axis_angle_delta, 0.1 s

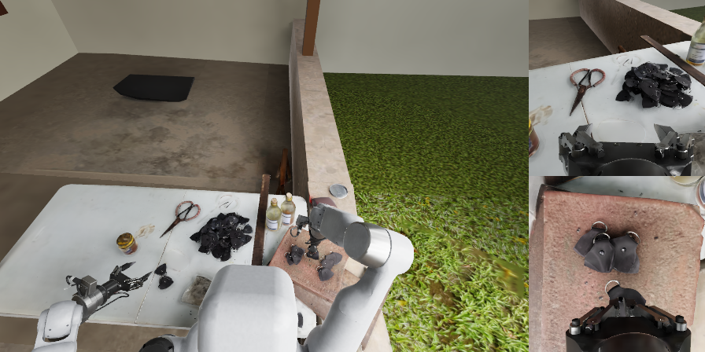R 444 -250 109, 0 0 -100, 94 -35 0, 7. L 306 446 193, 77 -30 -56, -38 -93 -2, 88. Camera -76 -66 1151, 69 4 -72, 6 -100 0

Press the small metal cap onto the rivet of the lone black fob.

right position: -3.4 4.2 0.0; rotation: 0.63 -0.68 0.38 0.7; gripper: 0.3
